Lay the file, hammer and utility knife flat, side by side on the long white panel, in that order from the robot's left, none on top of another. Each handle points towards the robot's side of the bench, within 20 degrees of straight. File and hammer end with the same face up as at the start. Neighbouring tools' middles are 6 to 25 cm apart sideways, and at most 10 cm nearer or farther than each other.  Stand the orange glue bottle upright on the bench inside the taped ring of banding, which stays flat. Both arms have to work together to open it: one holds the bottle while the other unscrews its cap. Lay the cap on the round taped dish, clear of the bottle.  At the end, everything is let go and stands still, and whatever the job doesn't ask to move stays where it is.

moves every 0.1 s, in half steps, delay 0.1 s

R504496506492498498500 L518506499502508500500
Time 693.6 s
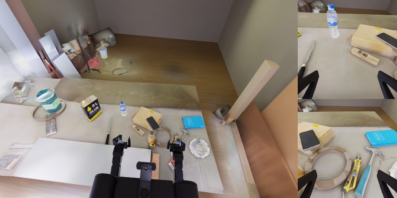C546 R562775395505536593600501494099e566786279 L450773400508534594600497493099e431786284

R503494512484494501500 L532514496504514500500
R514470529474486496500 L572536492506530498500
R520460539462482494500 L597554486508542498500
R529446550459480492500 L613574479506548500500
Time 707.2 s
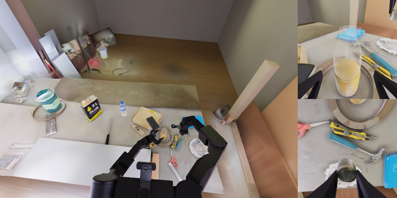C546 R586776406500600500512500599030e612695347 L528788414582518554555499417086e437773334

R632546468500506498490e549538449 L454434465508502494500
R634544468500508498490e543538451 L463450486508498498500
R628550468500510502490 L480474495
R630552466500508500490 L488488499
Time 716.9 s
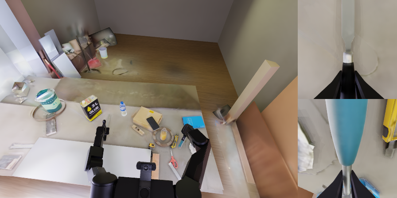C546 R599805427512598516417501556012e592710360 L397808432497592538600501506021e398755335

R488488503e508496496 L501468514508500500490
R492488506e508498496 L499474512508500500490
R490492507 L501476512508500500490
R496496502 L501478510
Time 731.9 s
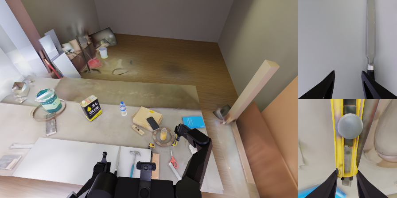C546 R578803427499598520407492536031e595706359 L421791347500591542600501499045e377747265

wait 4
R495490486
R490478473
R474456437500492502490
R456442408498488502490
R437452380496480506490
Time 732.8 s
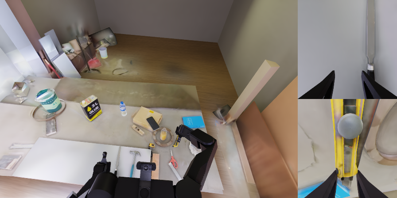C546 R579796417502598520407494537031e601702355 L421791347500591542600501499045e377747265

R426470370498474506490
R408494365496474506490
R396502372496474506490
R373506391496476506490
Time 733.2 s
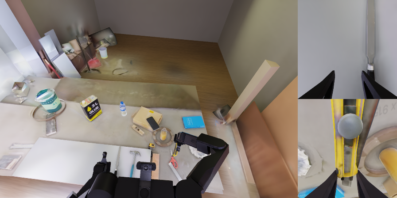C546 R566792392500598521403494525031e609699350 L421791347500591542600501499045e377747265

R358510404496476506490
R343512425496476506490
R334508438496478508490
R337508454498482508490
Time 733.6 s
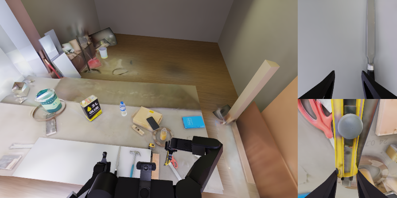C546 R543793381497598520401494515031e601707354 L421791347500591542600501499045e377747265

R341510460498484506490
R340512464498484506490
R342512470496488506490
R372530478498492504490
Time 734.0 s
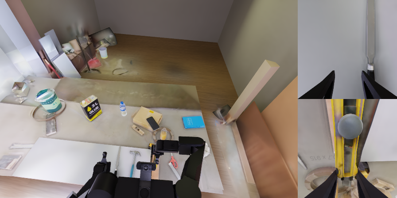C546 R511795374493598519400492504031e581720363 L421791347500591542600501499045e377747265

R397546484498494504490e405536520
R441566488e433522512
R480580495
R494562498
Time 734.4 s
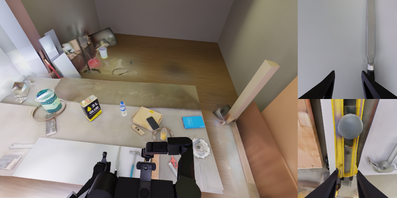C546 R500804373490598519401490502031e569725365 L421791347500591542600501499045e377747265

R500548494
R490524495500498500521
R488510497500498500521e484498503
R488504497500498500518e486498503
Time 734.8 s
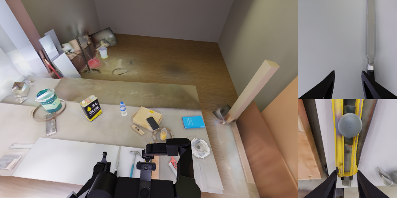C546 R501810372492598518400491503048e567727365 L421791347500591542600501499045e377747265

R492504494
R492502502
R490502501
R494502498
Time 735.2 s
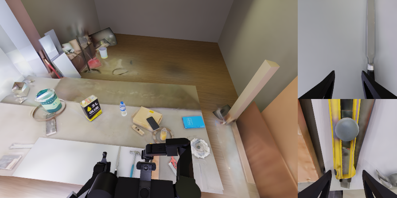C546 R500811372492598518400491503050e566727365 L421791347500591542600501499045e377747265

R494502498
hold
hold
hold
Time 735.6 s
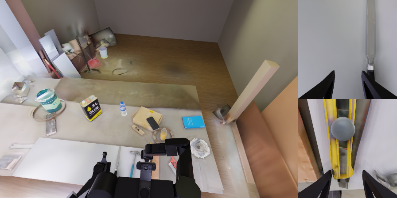C546 R500811372492598518400491503050e566727365 L421791347500591542600501499045e377747265

hold
R504484500
R508468502
R524436503
R535404510
R559408514
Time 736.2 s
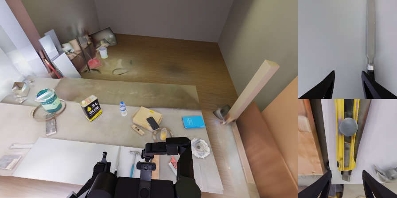C546 R504801372494598517400493503050e570721366 L421791347500591542600501499045e377747265

R569424508e572412498
R556452495e552426499
R544466503
R517488491
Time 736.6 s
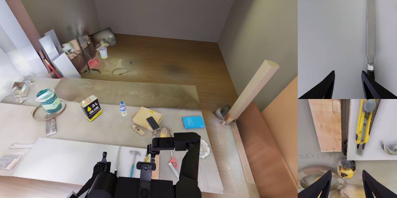C546 R513789376492598520400491503050e579709366 L421791347500591542600501499045e377747265

R509498485
R507500488
R507500490
R507502488
R507502490
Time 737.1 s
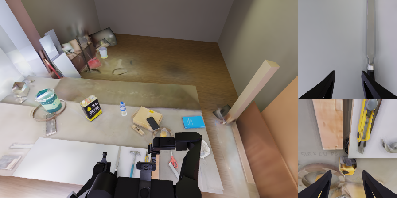C546 R514789375492598519400491503050e581708366 L421791347500591542600501499045e377747265

R506500494
R504500496
hold
hold
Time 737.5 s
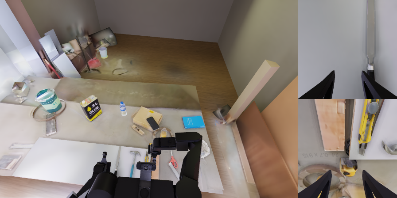C546 R514789374492598519400491503050e581708366 L421791347500591542600501499045e377747265

hold
hold
hold
hold
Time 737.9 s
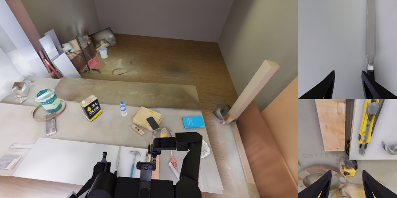C546 R514789374492598519400491503050e581708366 L421791347500591542600501499045e377747265

hold
hold
hold
hold
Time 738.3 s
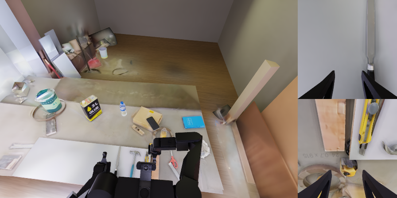C546 R514789374492598519400491503050e581708366 L421791347500591542600501499045e377747265

hold
hold
hold
hold
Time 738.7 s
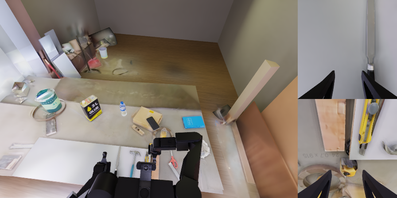C546 R514789374492598519400491503050e581708366 L421791347500591542600501499045e377747265

done
